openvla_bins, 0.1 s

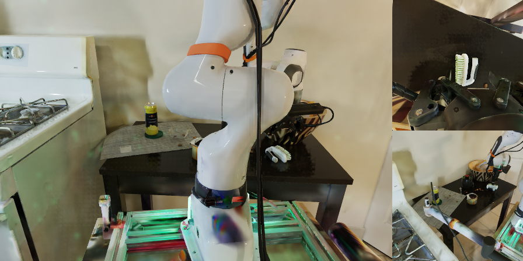R 328 47 1008, -1 92 39, -97 9 -23, 88. Camera 501, 1 -92 -38

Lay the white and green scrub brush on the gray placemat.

128 128 128 128 128 128 254
